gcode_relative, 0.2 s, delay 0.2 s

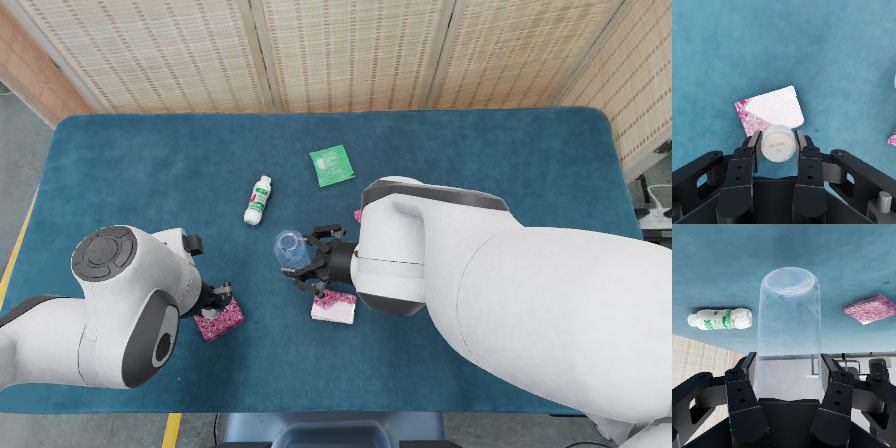R 445 57 121, 28 82 -51, -95 32 0, 53. L 350 216 114, 0 -2 -100, 25 -97 2, 29. Camera 213 -37 843, 38 2 -92, -1 -100 -3

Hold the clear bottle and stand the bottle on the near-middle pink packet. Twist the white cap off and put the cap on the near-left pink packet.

T1 G91 G1 X-12.1 Y-12.0 Z-0.8 A0.0 B0.0 C0.0 S12.8
T2 G91 G1 X-0.4 Y0.3 Z-13.7 A0.0 B0.0 C0.0 S0.0
